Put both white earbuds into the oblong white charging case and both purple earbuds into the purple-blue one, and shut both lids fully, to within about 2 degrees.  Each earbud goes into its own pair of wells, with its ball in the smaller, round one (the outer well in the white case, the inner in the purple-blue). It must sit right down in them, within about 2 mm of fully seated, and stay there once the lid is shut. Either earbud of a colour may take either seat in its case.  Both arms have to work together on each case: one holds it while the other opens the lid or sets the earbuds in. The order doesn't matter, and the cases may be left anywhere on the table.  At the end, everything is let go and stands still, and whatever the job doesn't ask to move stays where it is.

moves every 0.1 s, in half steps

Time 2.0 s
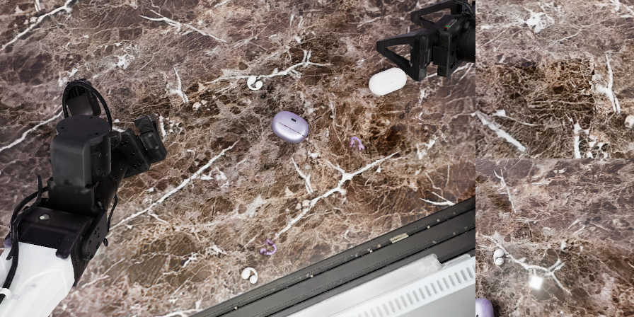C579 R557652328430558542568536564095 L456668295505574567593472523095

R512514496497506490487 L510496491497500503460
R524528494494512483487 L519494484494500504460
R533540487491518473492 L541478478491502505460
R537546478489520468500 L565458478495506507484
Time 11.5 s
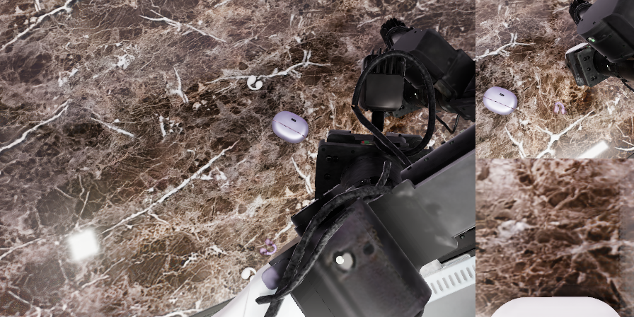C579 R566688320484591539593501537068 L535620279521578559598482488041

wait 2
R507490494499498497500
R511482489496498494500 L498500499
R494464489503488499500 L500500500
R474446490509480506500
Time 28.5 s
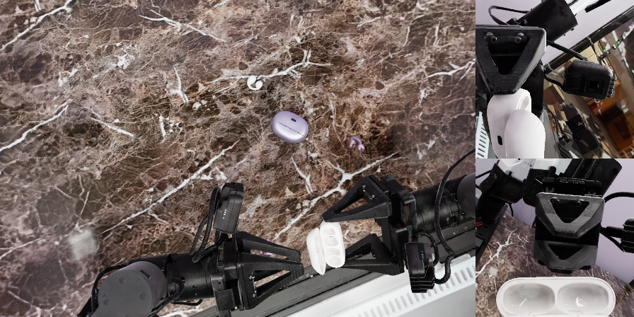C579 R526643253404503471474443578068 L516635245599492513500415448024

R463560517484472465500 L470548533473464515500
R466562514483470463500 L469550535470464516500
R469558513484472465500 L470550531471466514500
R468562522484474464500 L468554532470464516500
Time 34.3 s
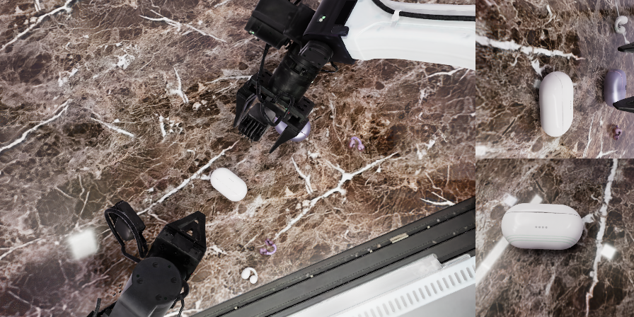C579 R506679295455569442419497559068 L484671260536563569539423550024

R526486564557482475491
R525490566556482473491
R525496568556482473491
R526504569555484470491
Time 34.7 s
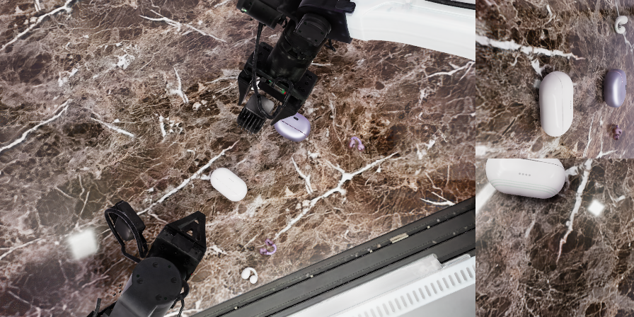C579 R507674305464585461416489553055 L484671260536563569539423550024

R528514569554484468491
R529516568554484468491
R523512565553482470492
R518508557550482473495
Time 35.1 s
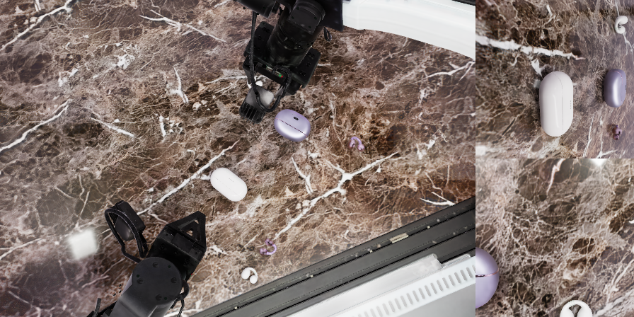C579 R510673315477595481412487546044 L484671260536563569539423550024

R513506544539484477500
R507506535534486479500
R505508530529488481500
R500506528527488485500
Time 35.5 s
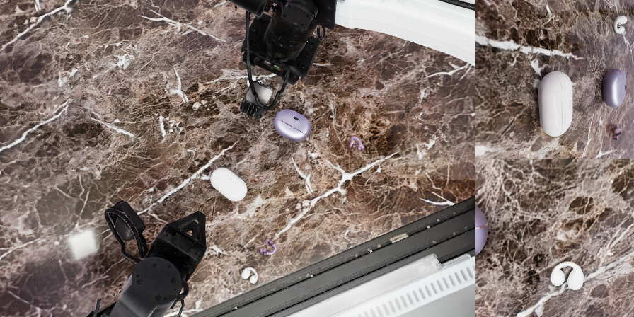C579 R511672320484599495409487540043 L484670260536563569539423550024

R498506521522490489500
R499504519520490488500
R496504520519490490500
R491504512513492494500
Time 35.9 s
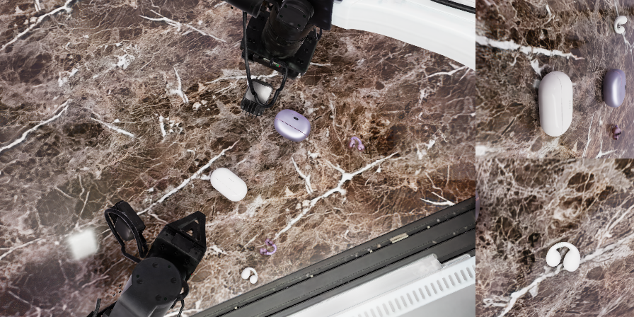C579 R511672323487599502408487538043 L484670260536563569539423550024

R489506500508492497500
R489508496503494497500
R489508496503494499500
R491508496503494497500
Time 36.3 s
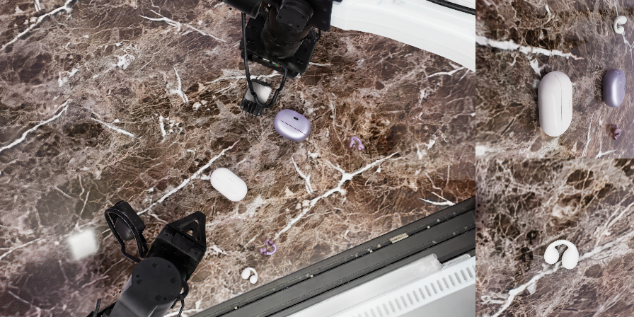C579 R511672323488599504408487537043 L484670260536563569539423550024

R490508498503494497500
R490508498503494497500
R490508498503494499500
R493508497
R499506497
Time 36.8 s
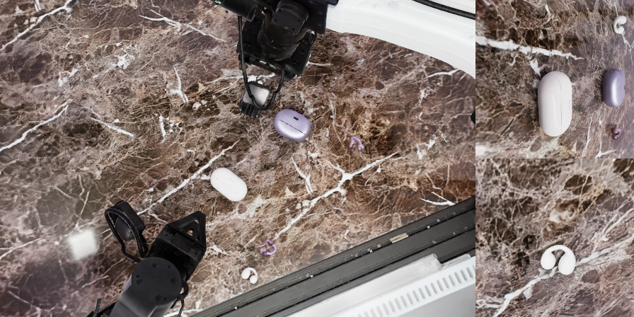C579 R510672323488599504407487535043 L484670260536563569539423550024

hold
hold
hold
R493506501502508501500
R489510500501516503500
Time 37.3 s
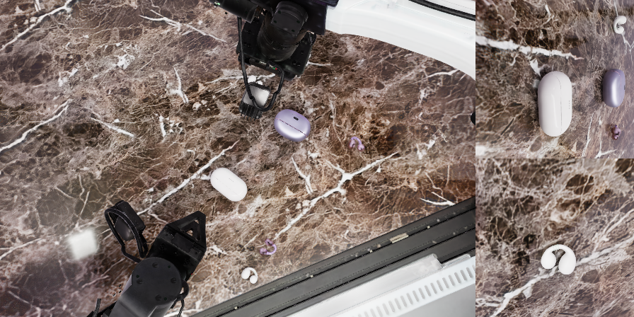C579 R510673323489599505407488534043 L484670260536563569539423550024

R479524498502530505500
R474534496501544507500
R477548493500540504500
R486558492499530502500
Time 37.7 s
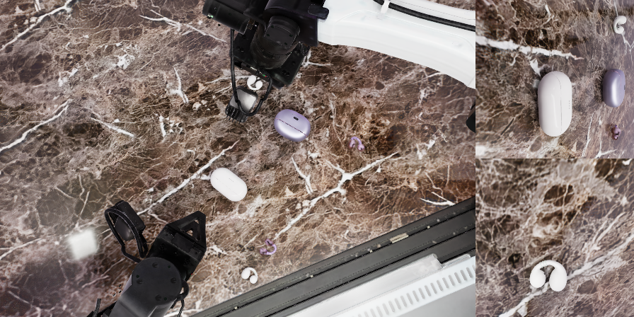C579 R507677322488599507412486546043 L484670260536563569539423550024

R491556494497522501500
R496546499497514501500
R495534502499510502500
R495528502499506502500
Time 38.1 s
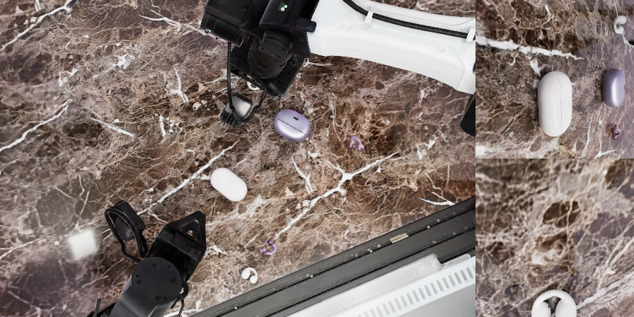C579 R507683321489599507415487551043 L484670260536563569539423550024

R497528501
R500526500
R503526499
R500524500
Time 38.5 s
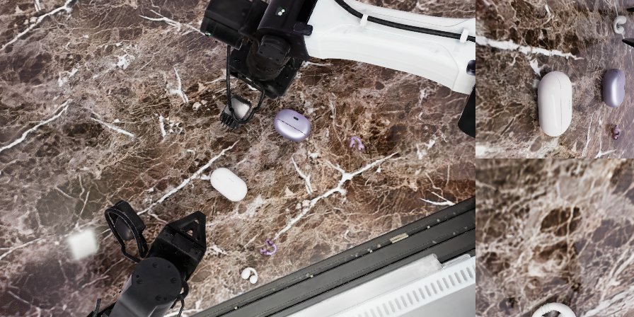C579 R507686321489599507415487551043 L484670260536563569539423550024

R503520499498504499500
R505516498
R505512498
R505510498
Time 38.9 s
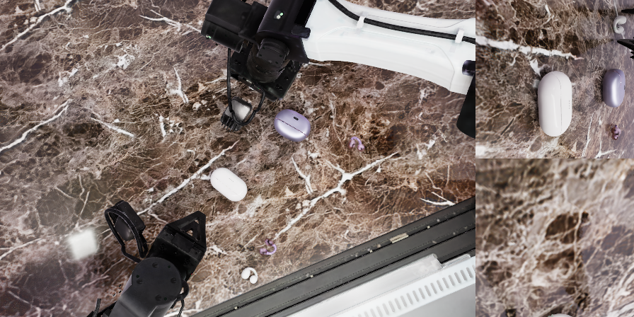C579 R507687321490599507415488551043 L484670260536563569539423550024

R503504499
R503504499
R503504499498504499495
R503502499498504499495
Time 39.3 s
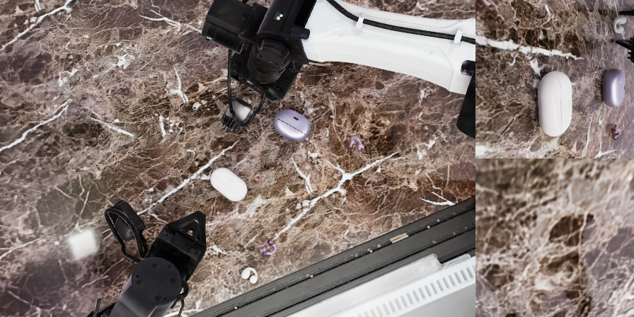C579 R507688321490599507415488551040 L484670260536563569539423550024

R500498500498504499491
R500498500498502499491
R500498500500502500491
R497498503499500502491
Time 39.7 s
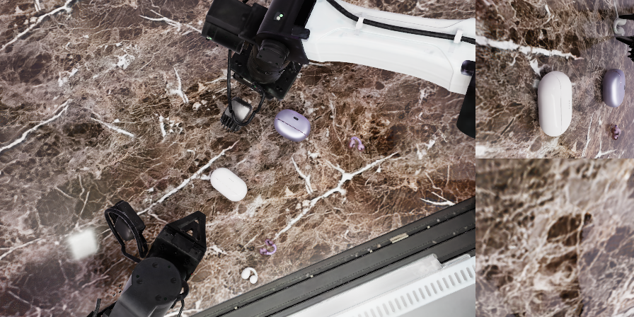C579 R507688321490599507416488552028 L484670260536563569539423550024

R497498503499500502491
R497498501500500500491
R497498501499500502491
R497498501499500502495
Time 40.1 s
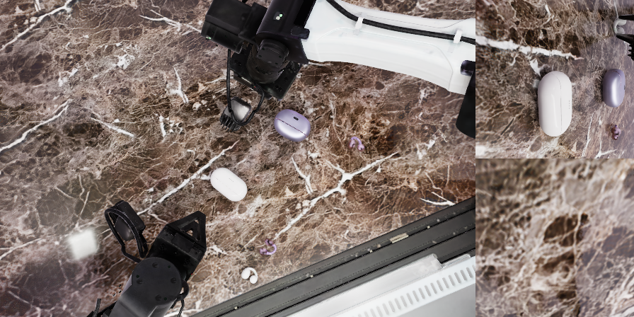C579 R507688321490599507416488552026 L484670260536563569539423550024

R500498500500500500495
R500498500500500500495
R500498500500500500506
hold
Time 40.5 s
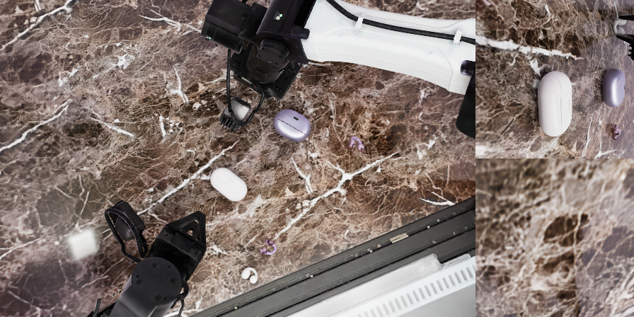C579 R507688321490599507416488552026 L484670260536563569539423550024

hold
R506488496496500499500 L515482510509500495500
R511478489495500496500 L528462522518502488500
R506458470484498502500 L551438535527504481500
R498444452474498511500 L565422548536504475500
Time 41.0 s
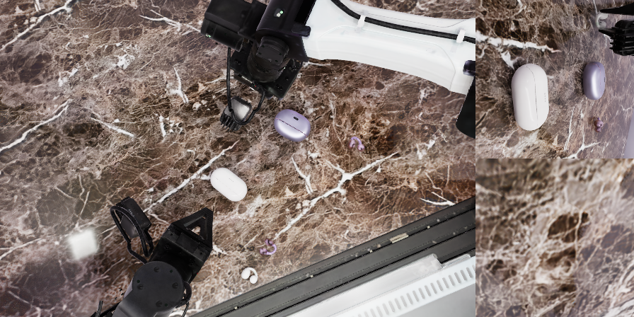C579 R507686320490599504415490552026 L488667262542556572536418544024

R487440430463496522500 L563428547532504478500
R476430419460496531500 L555426546532502480500
R473420412458496539500 L531444536522498487500
R465416409456496545500 L514470523512498498500
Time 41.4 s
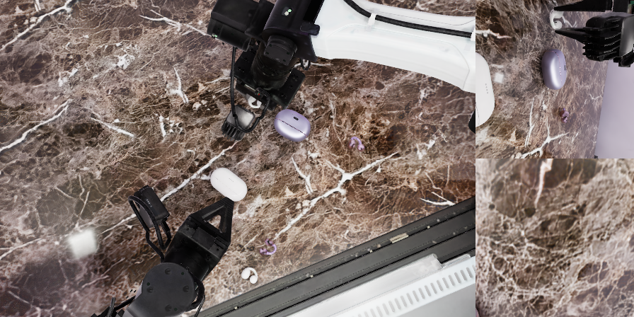C579 R507683310482597485416493554026 L495661265548545575530411535024

R464418406455496547500 L504488517506496502500
R463422403455494547500 L501494513503496503500
R469428399454494544500 L501494513503496503500
R470426397455492542500 L501492513503496503500
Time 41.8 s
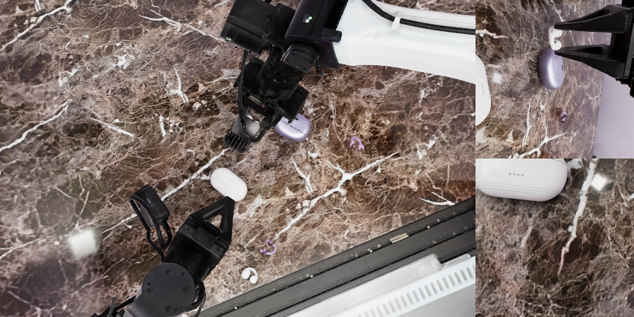C579 R504677298468589467417491555026 L495661265548545575530411534024

R471424400455494542500 L501492513503496503500
R472424409458494541500 L501490513503496503500
R476430426466494536500 L501492513
R480434436470494533500 L499496508
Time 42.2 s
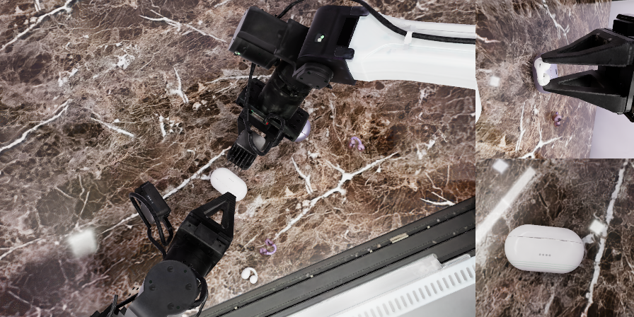C579 R502673288458577452418490556026 L496659267547544576529410533024

R484442444475496529500 L497502503
R491446447477496525500 L496506499
R491448451480496522500 L498504499
R491448462486496520500
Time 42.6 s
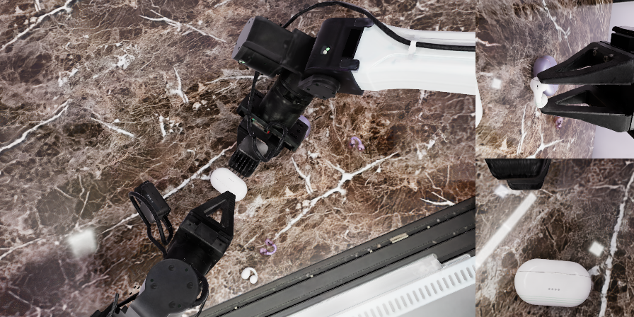C579 R501671282454569445418490557026 L496659267546545577530411534024

R493450465486496520500
R496452466486496518500
R499454465486496518500
R503460471492496514500
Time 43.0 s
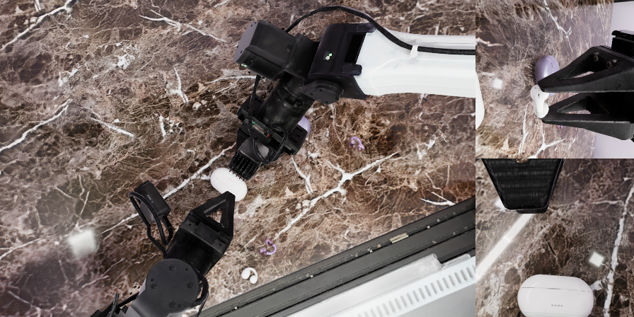C579 R501671280451565442419491558026 L495660267546545577531411534024

R505464476496496511500
R505464483496496509500
R504464484496496509500
R504464484496496509500
R505466483496496509500
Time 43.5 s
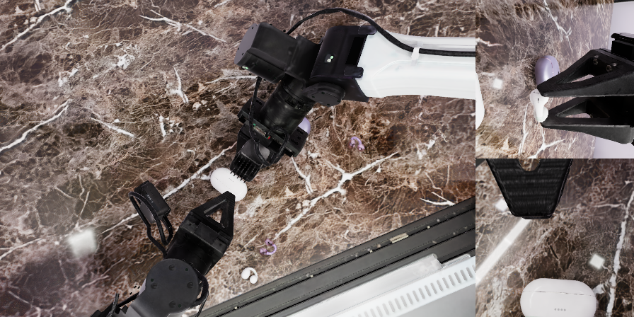C579 R501670279451565442419491558026 L495660267546545577531411534024

R505466483496496509500
R504468484497496507500
R500476489499496508500
R499490493
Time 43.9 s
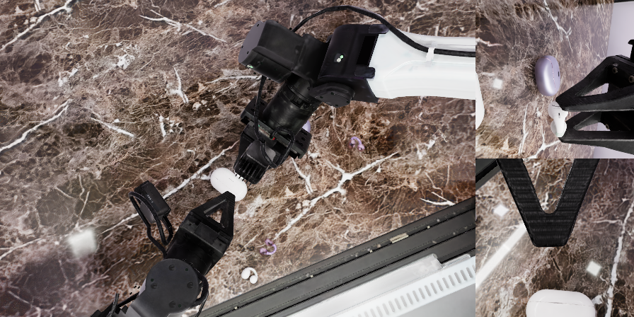C579 R501665278449562440418488557026 L495660267546545577531411534024

hold
R500508500
R499506502
R499504502
R499506502
R499504502
R499504502
R499504502
R499504502
R499504502
R499504502 L498504506500496504500
R499504502 L496510511498490510500
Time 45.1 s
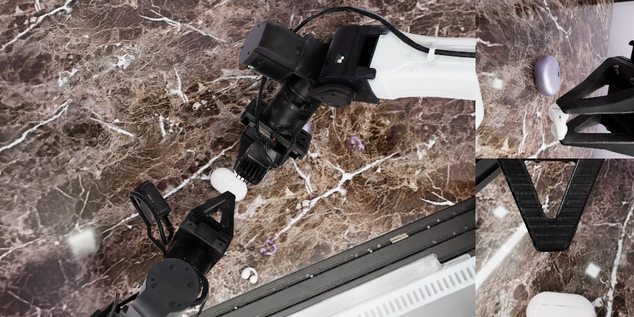C579 R501665277449562440418488557026 L496660267546545577531411534024

R499504502 L503512520500488515500
R499504502 L507514526501486520500
R499504502 L514514525500490515500
R499504502 L513512522502494512500
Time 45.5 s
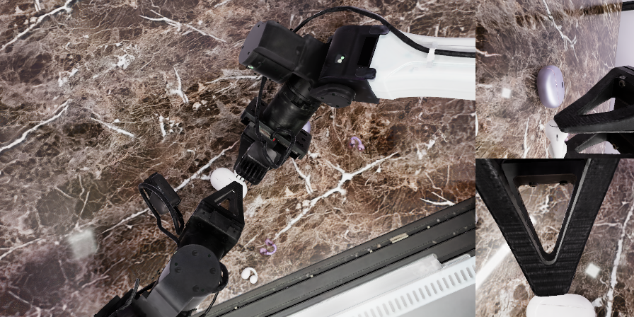C579 R501665277449562440418488556026 L498661271540548578535413536024

R500504500 L510508517502498505500
L509506514
L509502514
L510496517
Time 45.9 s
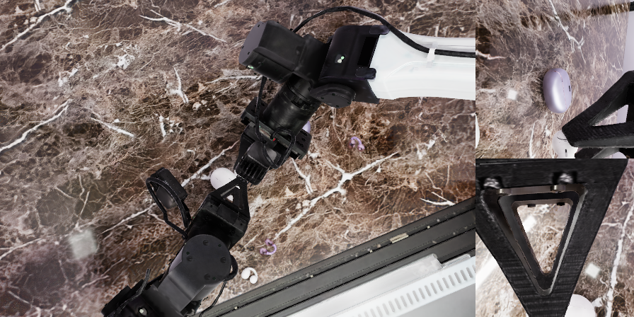C579 R501665277449562440418488556026 L500664273539550577537415537024

L507494514
L506494513
L501496513
L500498511
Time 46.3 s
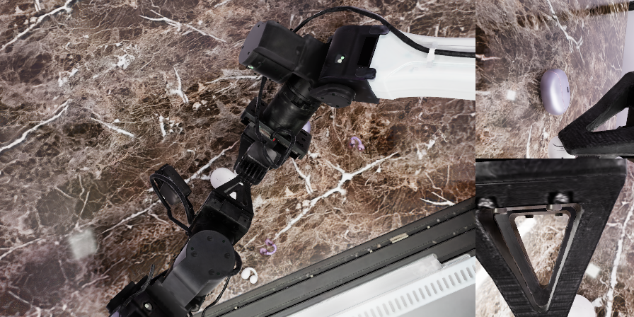C579 R501665277449562440418488556026 L501665274539550577537414537024

L499498508502500501500
L499496504
L499494504
L497496503
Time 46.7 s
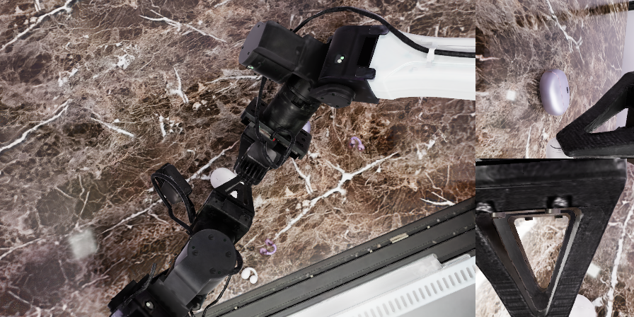C579 R501666277449562440418488556026 L501664274539550578537414536024

L497498503
L497498503
L497498503
L497498503
hold
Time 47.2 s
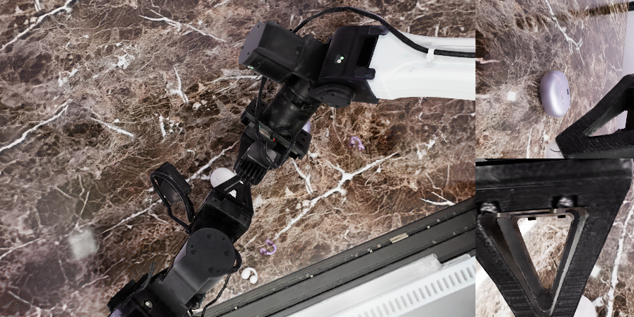C579 R501666277449562440418488556026 L501665275539550578537415536024

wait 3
L503496499503500499500
L507496499503500497500
L505498498503500499495
L504502495500500500495
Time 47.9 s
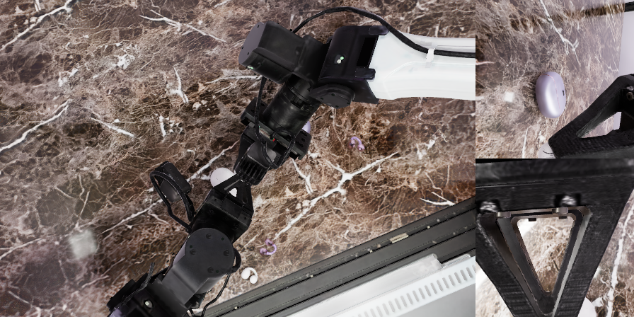C579 R501666277449562440418488556026 L501664275539548578536414535021

L502506494500500500491
L500506496499500502491
L500506496499500502492
L500508496499500502494
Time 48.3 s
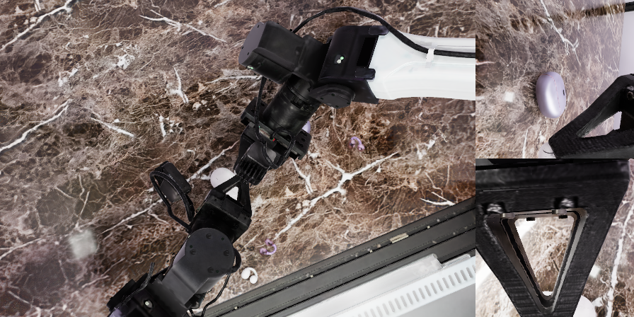C579 R501666277449562440418488556026 L501664275539549578537414535009

L501506496500500500495
L501504496500500500495
L501502498500500500495
L501502498500500500495
hold
L501502498500500500506
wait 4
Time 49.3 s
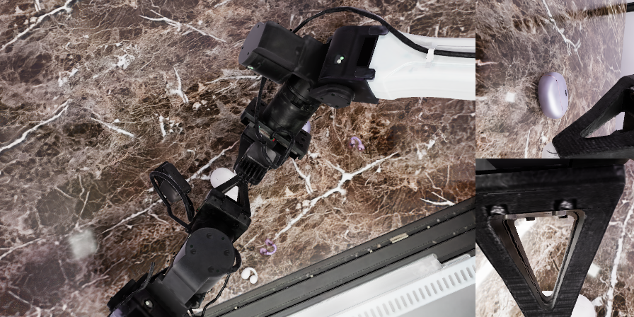C579 R501666277449562440418488556026 L501664275539549578537414536005

hold
R497500501500500500514
R497500501501500503512 L501504498
R501498503500500500509 L500502500
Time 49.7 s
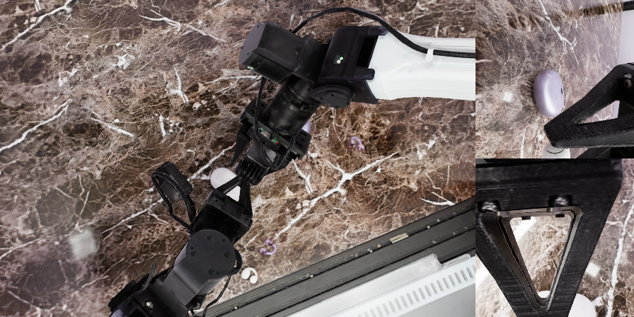C579 R501666277449562440418488556038 L502663275540548579536413534005

R504496501 L496506500
R518492509497500497500 L494508500
R530486516493498495500 L494508500
R529494531485500500540 L487522488490498504500
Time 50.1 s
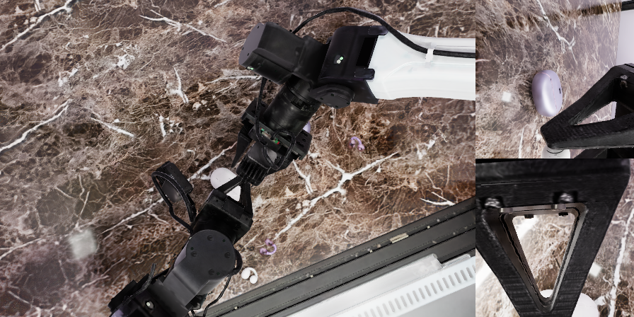C579 R502666278450563440418489556044 L502663275540547579536413534005

R520500542475502509540 L478536478484500507500
R512518546472504510532 L470548467478498506500
R507540535472504506506 L467552459475498507500
R505550519475502503500 L470542462477498504500
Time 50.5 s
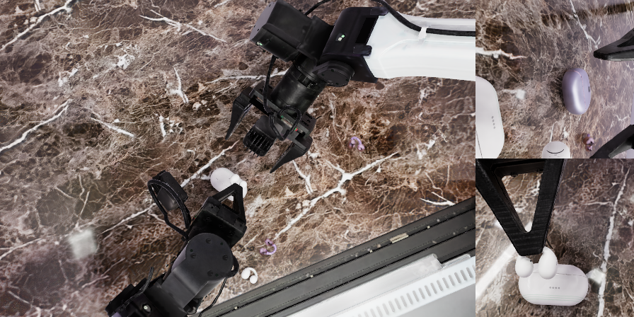C579 R504671285447557437421493560082 L498670271537554575539417540005

R504540512479502504500 L477526467480500501500
R503522510481502505500 L481520471484500498500
R501506509485502505500 L484516476486500499500
R502504512485502505500 L484514481487500499500
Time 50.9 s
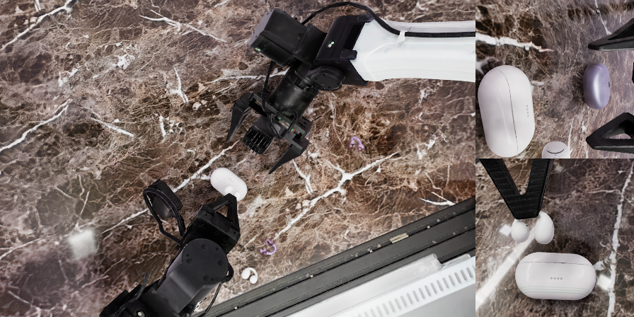C579 R503677286447554434421495561082 L496672268537558572540420544005

R505504509486502503500 L484512481487498499500
R505508509485502500500 L483512483490498498500
R508510507486504499500 L483512483488498497500
R508512507484504498500 L483514483487498499500
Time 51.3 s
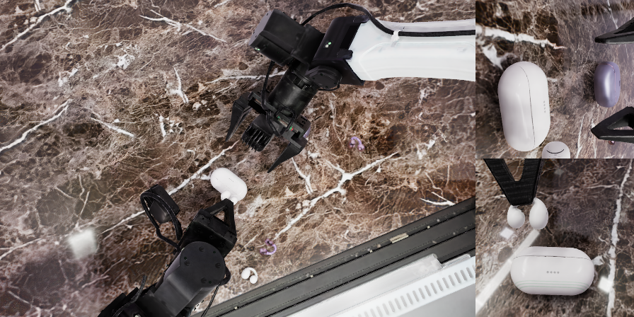C579 R503679287446552434421496561082 L495674266537561571540421547005

R508506507486504499500 L486510486490498498500
R509502506487502499500 L489504489492498499500
R511500504488502497500 L490502494494498498500
R512496503490502498500 L491500496
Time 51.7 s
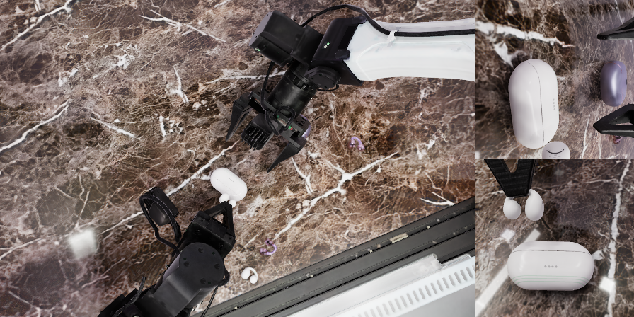C579 R503681287446552433422498562082 L495675265537562570540422548005

R512494503490502498500 L491498496
R512494503490502498500 L493498495
R509494504490502498500 L493498495
R509494504489502500500 L493498495
R509494504492502499500 L493498497
R508496501492500499500 L493502495
R503494497 L494506498
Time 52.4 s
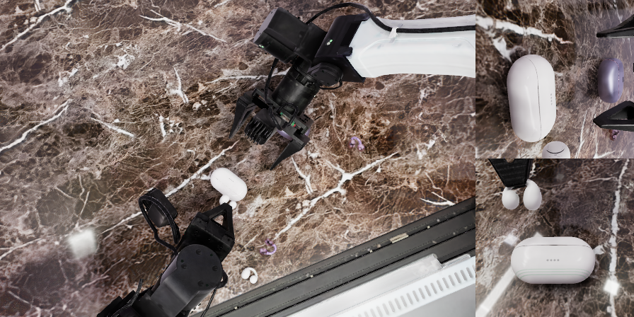C579 R504681288445549432422501563082 L495674265538562569539422548005

R501494496 L494506500
R499498497 L496504500
hold
hold
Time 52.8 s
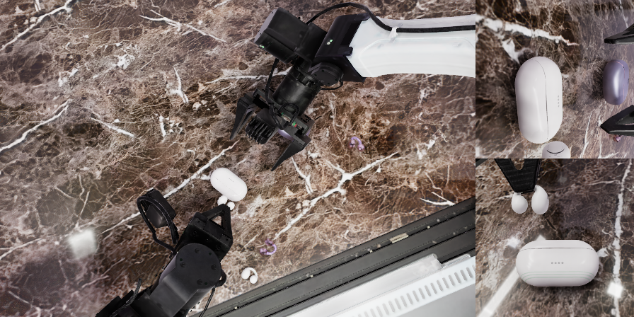C579 R505680287446548431422502563082 L494675264537563569539423550005

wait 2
R497498503
R497498503
R497498503
R497498501
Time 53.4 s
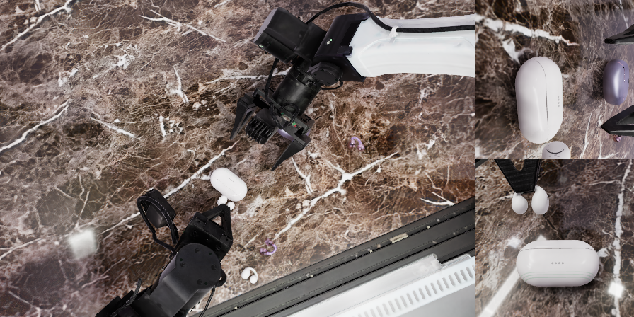C579 R505680287446548431422502563082 L494675264537563569539423550005

R497500501
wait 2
R503506499505502493500 L492510488491502507500
R506510496510502485500 L484520476482504512500
R502512494521504474500 L473522461472506521500
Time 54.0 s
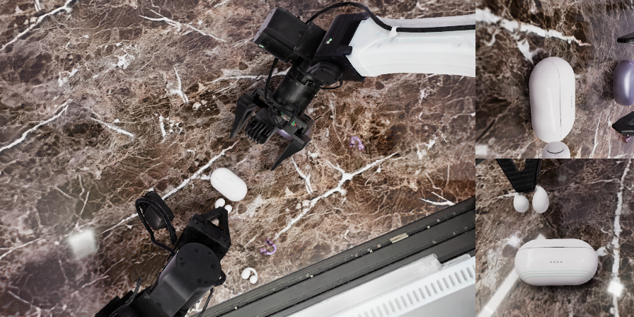C579 R505680288447550432422503563082 L492677263535567566542426553005

R499510493534504468500 L469514453466508525500
R493504484543502463500 L468506446460510529500
R494500478545502462500 L467502444458512530500
R494494483548502461500 L461508437454512535500
